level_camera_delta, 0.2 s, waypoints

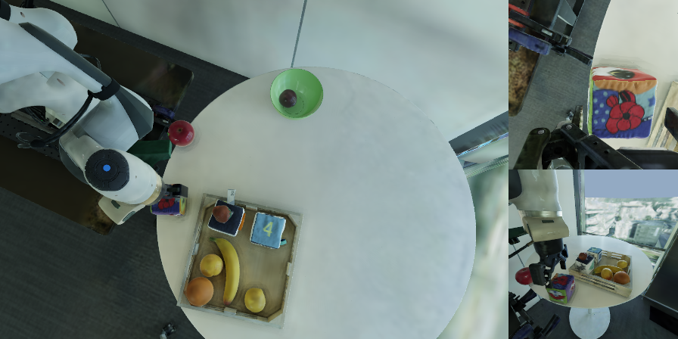R -239 879 120, 0 100 2, 100 0 1, 88. Camera 977, 0 98 21, 100 0 0

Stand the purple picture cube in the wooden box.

R503498492498500500499
